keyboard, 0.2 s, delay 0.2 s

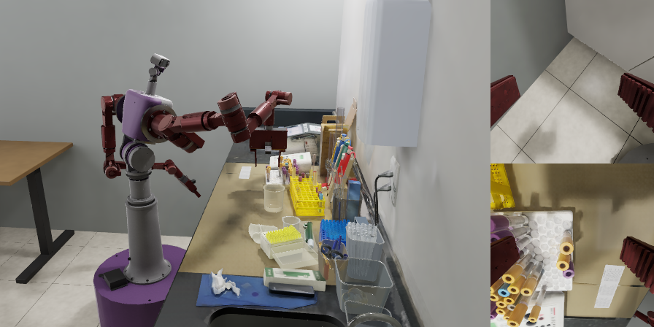R 98 652 1784, -1 100 0, -100 -1 3, 92. L -332 1160 2617, 48 81 33, 55 2 -84, 92. Base. Head -42 33. Camera 762, 0 34 94, 100 0 0

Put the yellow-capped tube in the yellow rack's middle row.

R> d3 f1 w1 l1 x37
